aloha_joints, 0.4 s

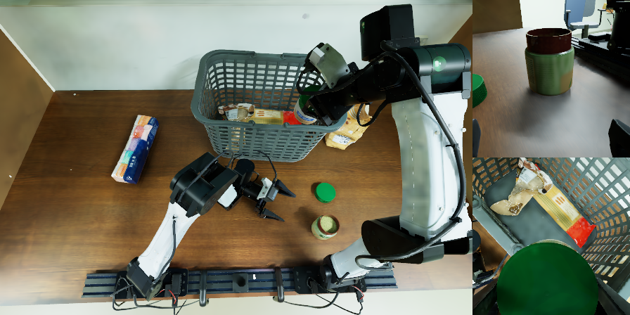R joints 8 97 130 -89 -11 -33, 354 -173 386, 53 28 -80, 66 -73 19, 67. L joints -42 141 58 65 78 19, 210 -155 42, -49 -87 -5, -87 49 2, 88. Camera -18 27 802, 48 -2 -88, -2 -100 2
[-0.726, 2.455, 1.009, 1.133, 1.364, 0.329, 0.74, 0.138, 1.687, 2.267, -1.555, -0.198, -0.577, 0.56]

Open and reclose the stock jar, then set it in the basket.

[-0.726, 2.455, 1.009, 1.133, 1.364, 0.329, 0.74, 0.116, 1.887, 2.481, -1.540, -0.332, -0.693, 0.42]
